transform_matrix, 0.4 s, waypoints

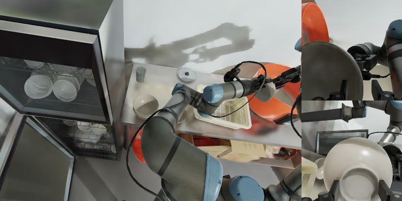R 400 -559 404, -10 94 -33, -3 33 94, 60. L 387 -486 445, 11 -99 -1, -5 -2 100, 39. Camera 46 195 939, 53 -20 -82, -21 -97 10
right matrix: -0.995 -0.030 -0.096 0.400 -0.100 0.327 0.940 -0.559 0.003 0.945 -0.328 0.404; gripper: 0.060
left matrix: 0.993 -0.052 0.111 0.387 0.110 -0.021 -0.994 -0.486 0.054 0.998 -0.015 0.445; gripper: 0.039

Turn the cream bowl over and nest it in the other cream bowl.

right matrix: -0.995 -0.029 -0.095 0.400 -0.100 0.327 0.940 -0.559 0.004 0.945 -0.328 0.404; gripper: 0.020
left matrix: 0.992 -0.053 0.111 0.388 0.110 -0.020 -0.994 -0.490 0.055 0.998 -0.014 0.445; gripper: 0.000
